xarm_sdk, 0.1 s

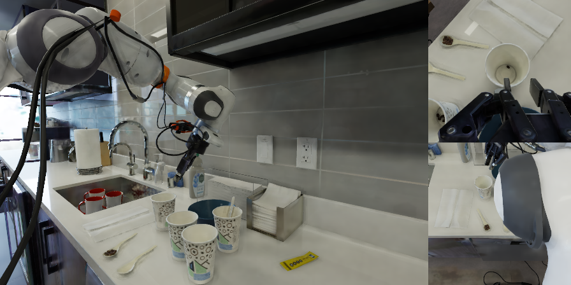R 606 172 184, -34 40 -85, 81 59 -4, 29. Camera 127 -442 390, 73 67 -11, 67 -74 -2
arm.set_servo_cartesian([606.0, 171.6, 183.7, -177.2, -31.7, 124.6])
arm.set_gripper_position(290)

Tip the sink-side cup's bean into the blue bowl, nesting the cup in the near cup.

arm.set_servo_cartesian([616.3, 185.5, 190.5, -173.9, -33.9, 119.2])
arm.set_gripper_position(294)
